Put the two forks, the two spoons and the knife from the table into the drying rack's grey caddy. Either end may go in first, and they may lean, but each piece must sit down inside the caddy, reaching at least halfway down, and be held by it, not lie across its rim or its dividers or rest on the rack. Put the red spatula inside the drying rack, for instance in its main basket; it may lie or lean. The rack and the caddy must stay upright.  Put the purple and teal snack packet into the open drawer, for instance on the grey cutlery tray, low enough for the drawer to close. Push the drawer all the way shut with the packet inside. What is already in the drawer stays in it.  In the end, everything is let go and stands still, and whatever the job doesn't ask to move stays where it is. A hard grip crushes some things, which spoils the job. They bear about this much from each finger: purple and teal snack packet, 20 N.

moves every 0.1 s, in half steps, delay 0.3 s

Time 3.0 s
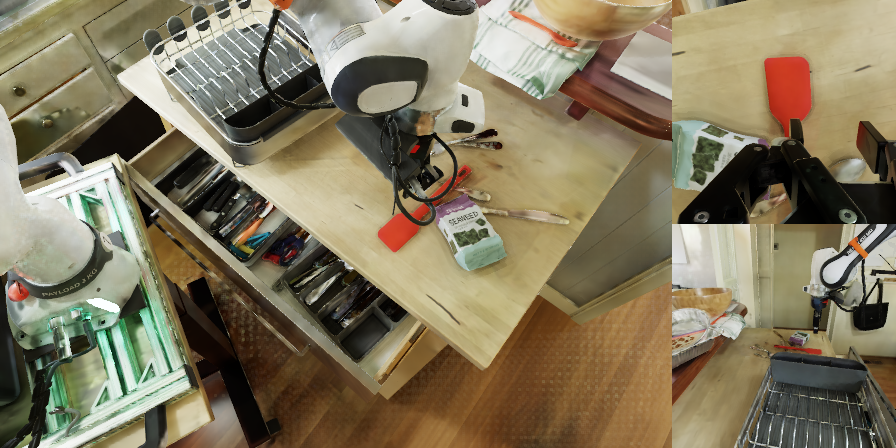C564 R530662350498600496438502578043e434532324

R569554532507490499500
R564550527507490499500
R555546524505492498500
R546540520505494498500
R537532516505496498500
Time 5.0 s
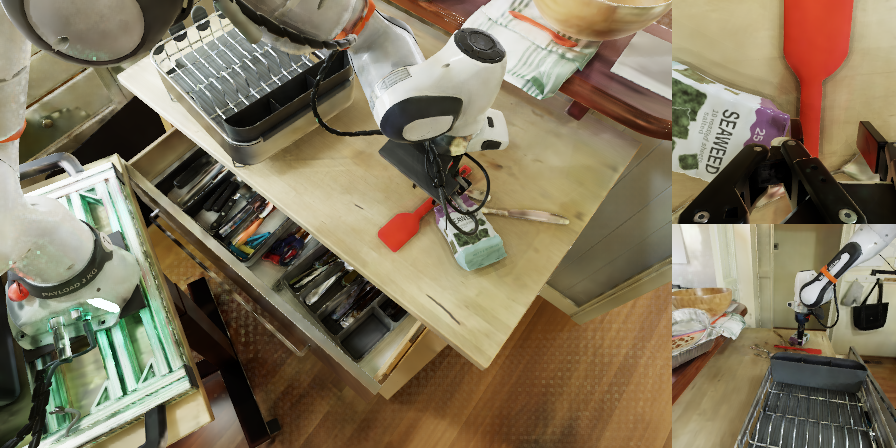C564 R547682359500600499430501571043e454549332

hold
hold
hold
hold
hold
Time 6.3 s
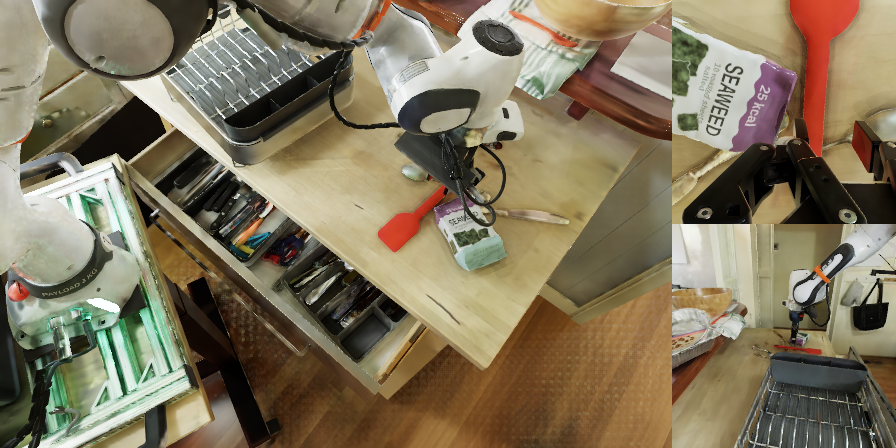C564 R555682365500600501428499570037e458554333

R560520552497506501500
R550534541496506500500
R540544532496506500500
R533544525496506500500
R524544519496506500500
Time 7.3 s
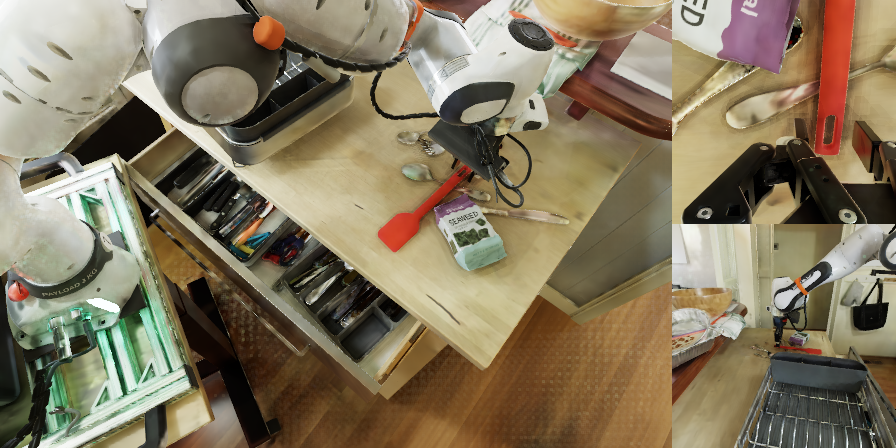C564 R570691377499600502429499570037e468574339

R504512506496506498500
R504514506496506498500
R504516506
R504518506
R504518506
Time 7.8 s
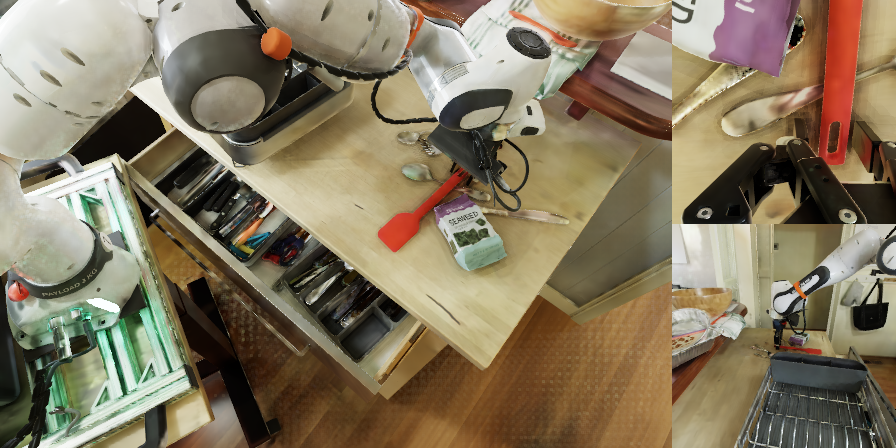C564 R570695378499600501429498570037e469577339

R502518505
R502518505
R502518505
R502518505
R500518504
R500518504
R499518502
R499518502
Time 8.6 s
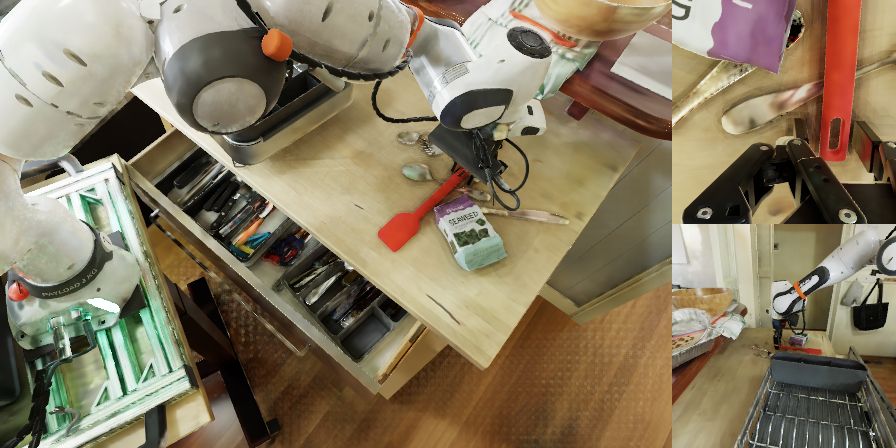C564 R571695378499600501430498572037e469577340

R498518499
R498518499
R498518499
R498510499496498498463
R498502499496498498463
R496502498497498501465
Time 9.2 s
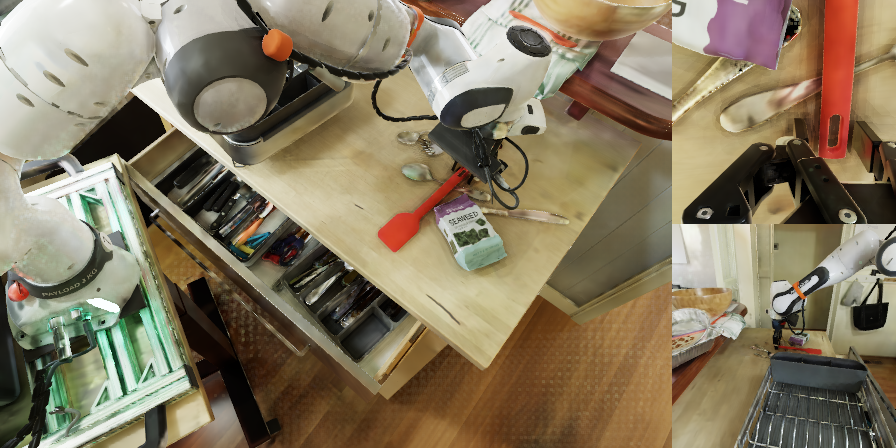C564 R571695378500600501431499572037e469578340

R494502499497498501475
R494502499497498501480
R494502499497498501480
R494488499497498501480
R494474499
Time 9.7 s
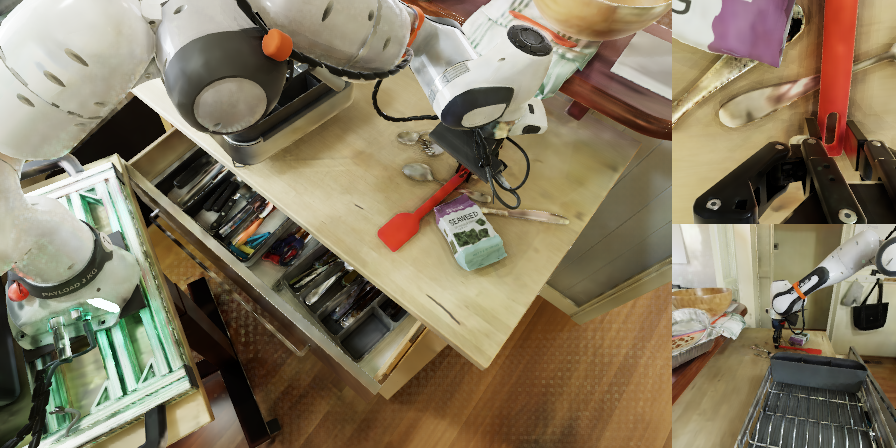C564 R571694378500600501431499572020e469578340

R494454499
R494434498
R493434495
R492440492
R489450489
R488460488
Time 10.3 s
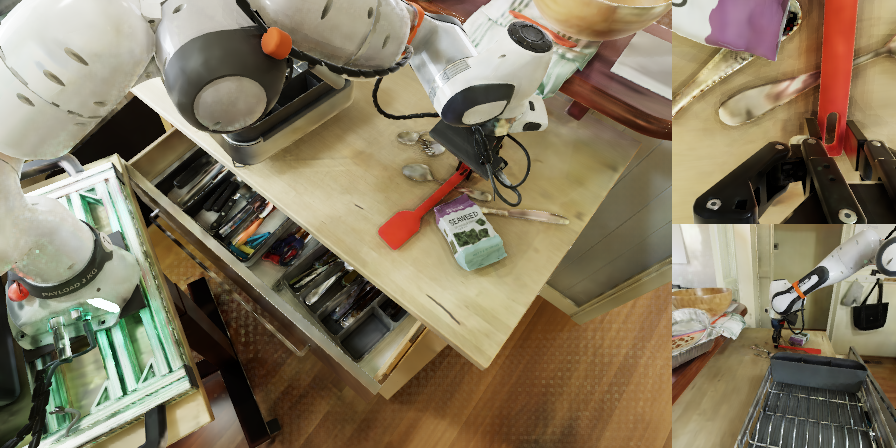C564 R572693379500600501431499572020e469578340

R488466488
R488466488
R489468489
R489476489
R489488489
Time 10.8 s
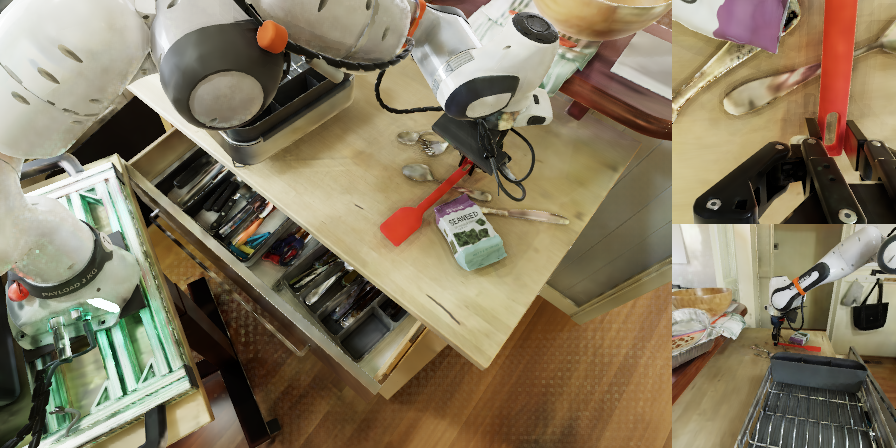C564 R572690380500600501430499572020e469576340

R491498490
R494506493
R499506497
R504504502
R507502503
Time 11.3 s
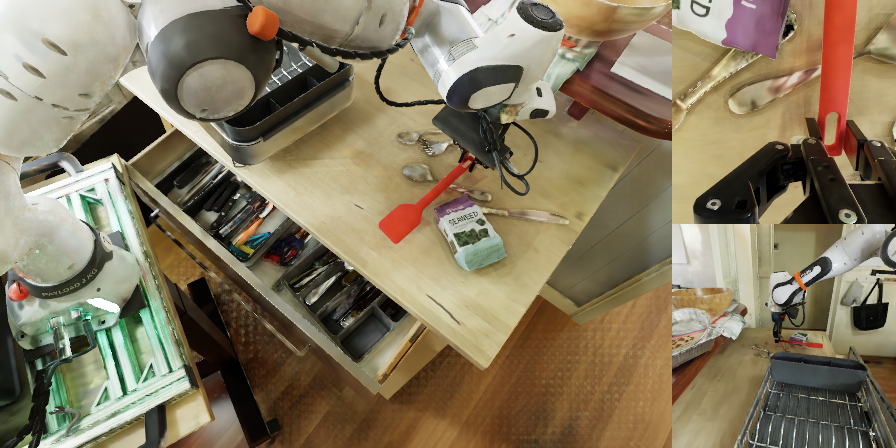C564 R570685378499600500430499572020e467572339

R507500503
R507500503
R507500503
R507500503
R506502502
R504502502
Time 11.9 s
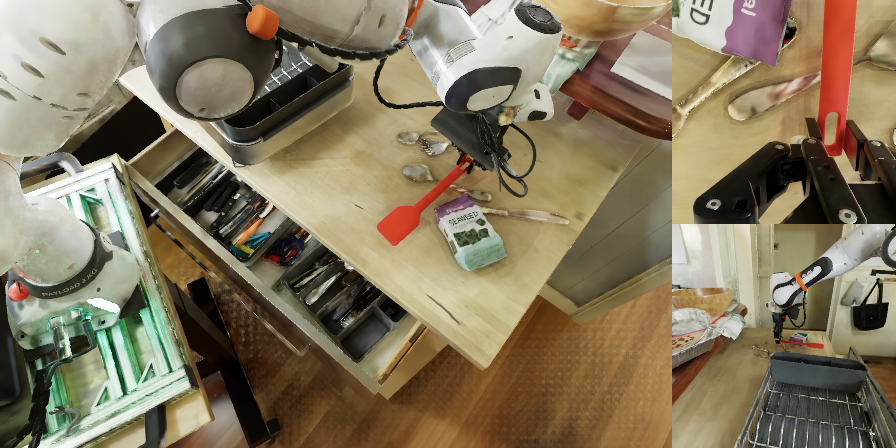C564 R570686378499600500430499572020e467572339

R504502502
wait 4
R488476508
R475450513
R441422527
R407402534
R386406532
R378418526
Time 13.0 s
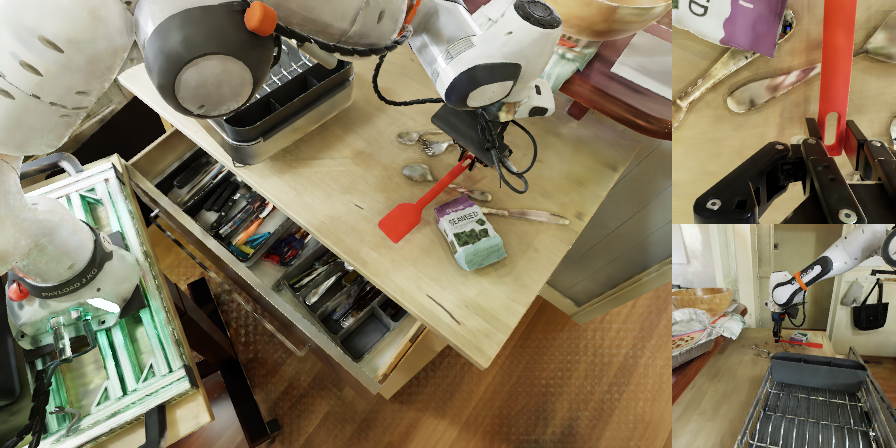C564 R570684380500600500430500572020e466570340

R379432518
R406454506
R409462505
R409462509499502502490
R402458517
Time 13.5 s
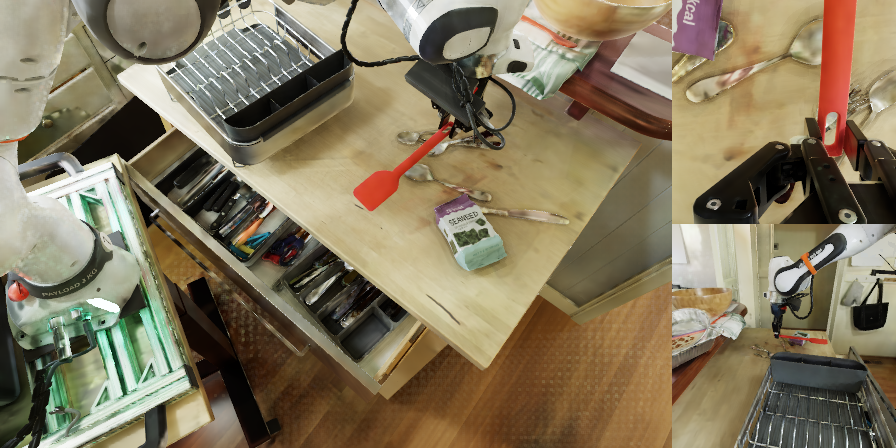C564 R556669388500600500430500572020e456556341

R416464514
R412462519
R409462520
R401460523
R417466517
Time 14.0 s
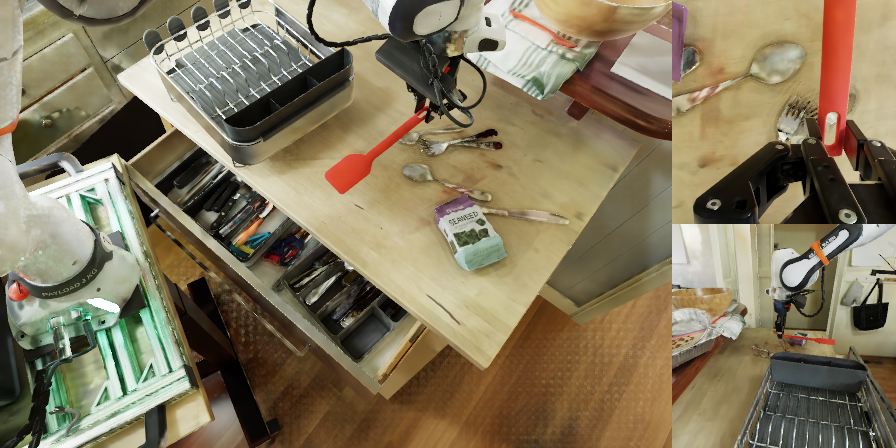C564 R544663392500600499431500572020e448547340

R413466520502502501490
R410466522
R401464527
R417472521
R414470522501502498490
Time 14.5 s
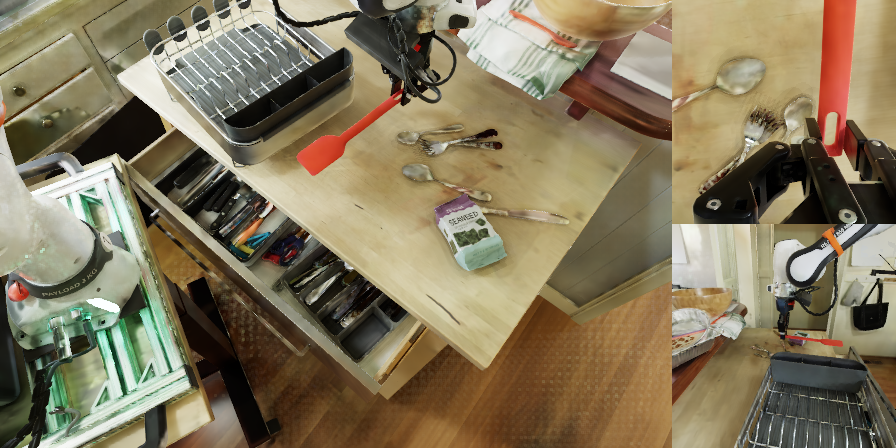C564 R532657398499600500432500573020e440540340

R413468521
R405466525
R420470518
R417470521
R414470522500502500490
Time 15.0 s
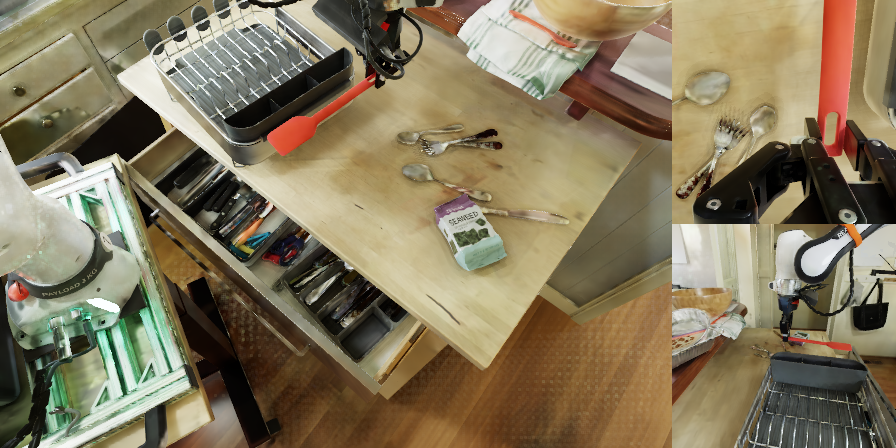C564 R520653404500600500433500574020e434536338

R407468525
R420474518
R418474519
R415474520
R407474525
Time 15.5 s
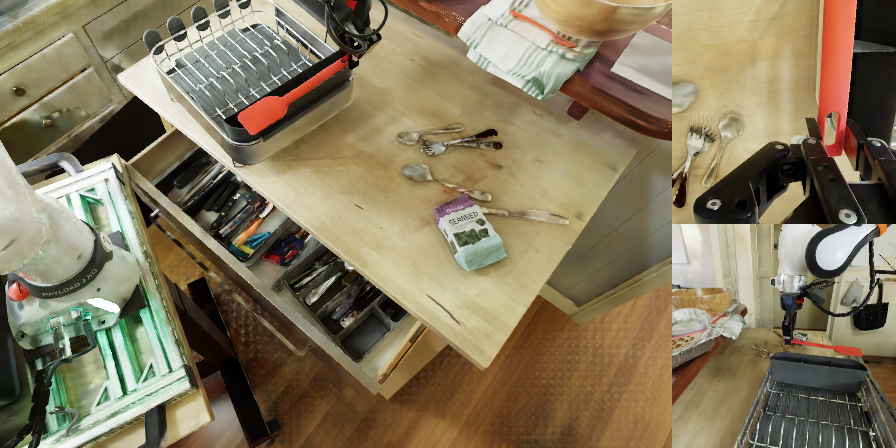C564 R506648412500600501434500575020e426531337

R421478516
R418480519
R420482520
R419484522
R424484520
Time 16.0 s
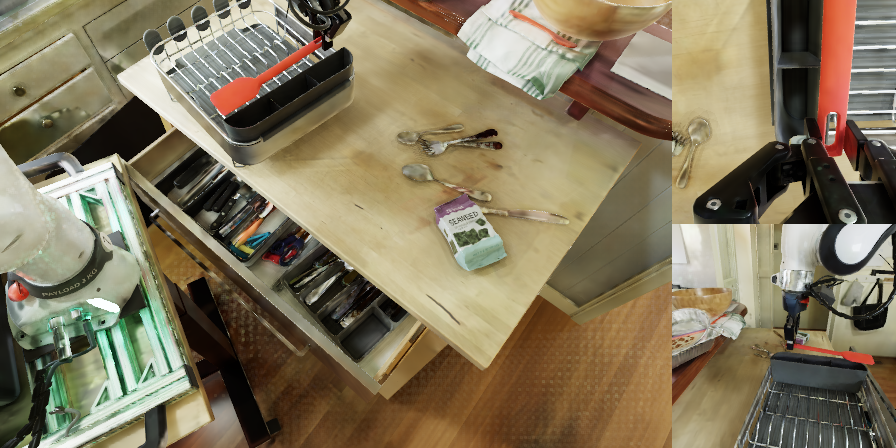C564 R495644418501600502434499575020e421529336

R434488517
R447492512
R456496507
R462498503
R467498501
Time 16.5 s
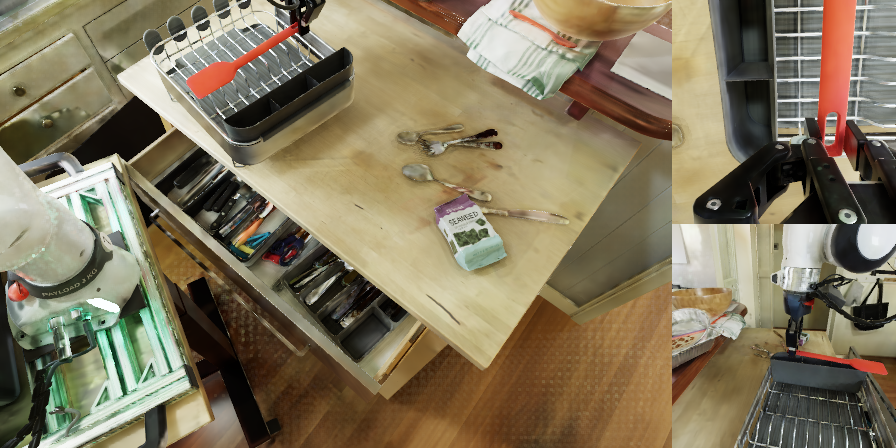C564 R484642426501600502434499575020e418528336

R470500500
R470500500
R471500501497500503490
R471502501
R477502499
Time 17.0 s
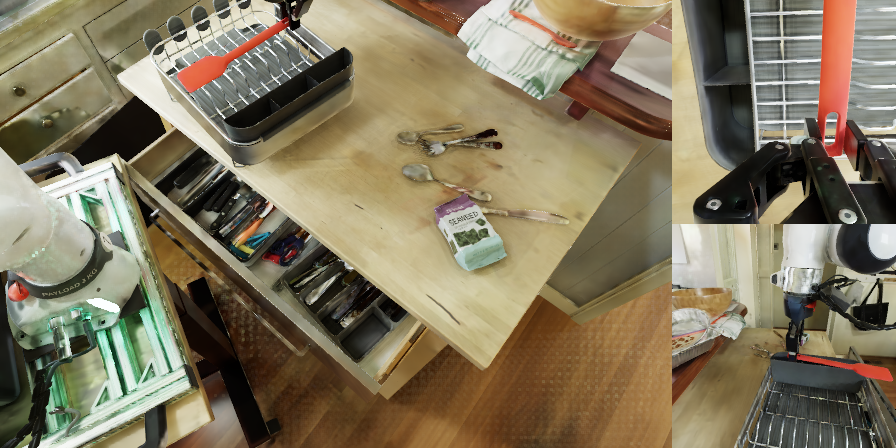C564 R479642429501600502434499575020e417528336

R480502496
R483502493
R486502492
R486502492
R488500493
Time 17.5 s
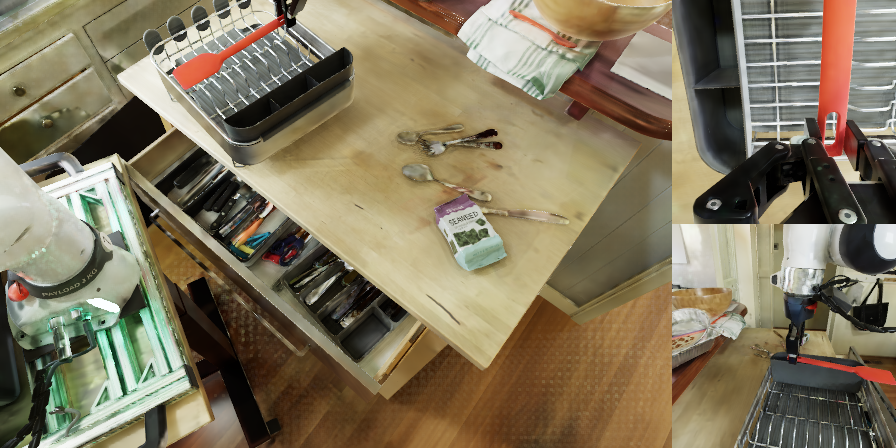C564 R477642431501600502435499576020e417528337

R492500494
R496498494
R501498494
R502498494
R502498496
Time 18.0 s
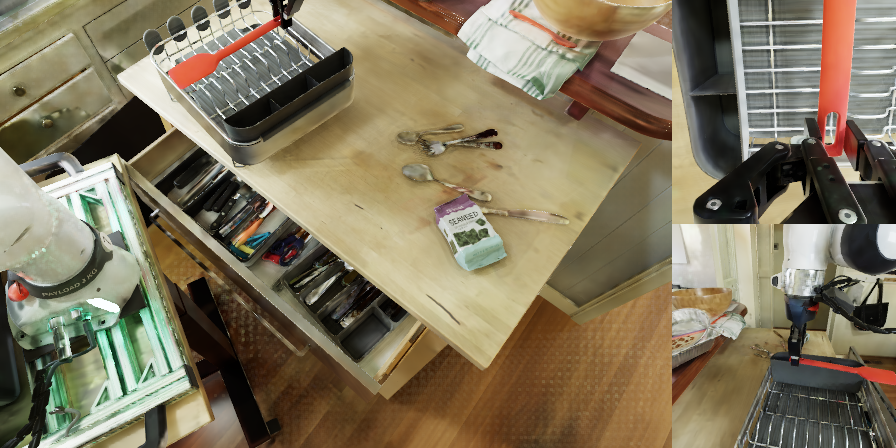C564 R475642430500600501434499575020e416528337

hold
hold
hold
hold
hold
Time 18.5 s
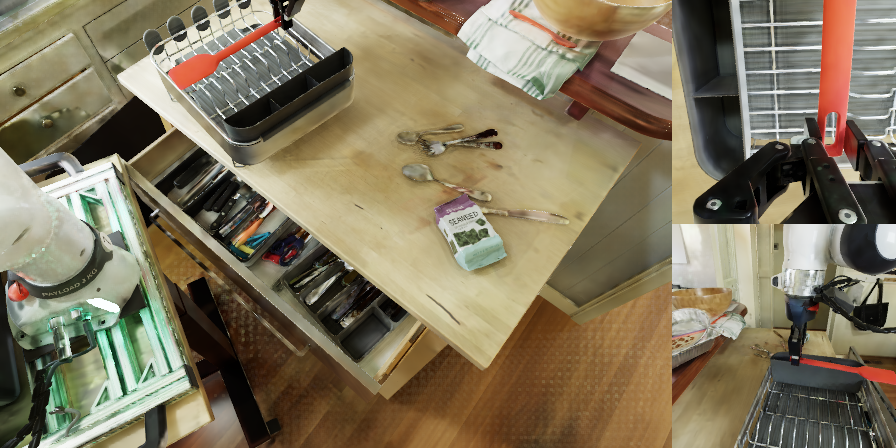C564 R475642430499600500435499576020e417528337

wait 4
R513524514
R527546529500498500490
R537572540500496500490
R545590552
R548590555502496501490
R544596554
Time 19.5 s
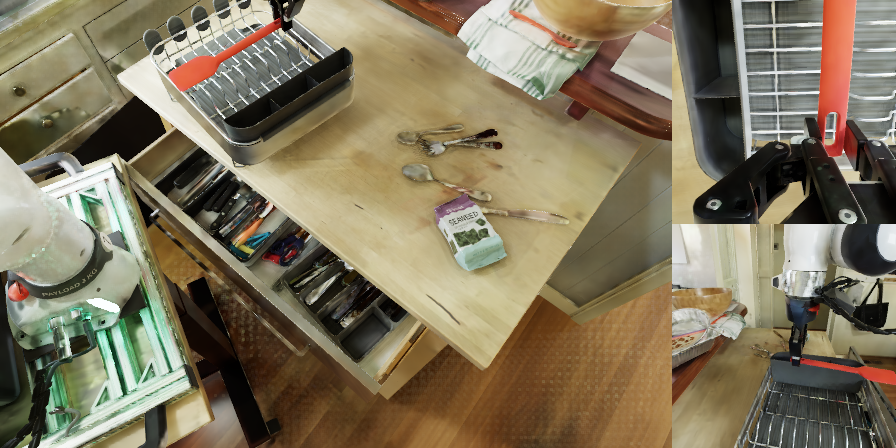C564 R475644429500600500434500575020e417529337

R542600550
R536584544
R529584534
R527578529
R522574525
